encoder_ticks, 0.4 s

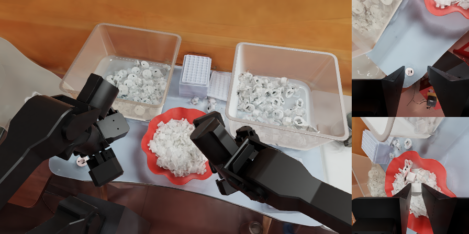R joints 63 102 75 -32 21 108, 254 53 112, 54 27 -80, -60 -54 -59, 15. L joints -8 58 52 -74 -12 36, 172 322 128, 19 18 -96, -66 -70 -26, 39. Camera 27 82 636, 48 13 -87, 26 -97 -1
2769,3204,2902,1684,2287,3279,15,1957,2707,2635,1206,1914,2460,39

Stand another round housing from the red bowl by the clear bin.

2765,3166,2865,1738,2258,3238,12,1957,2707,2635,1206,1914,2460,40
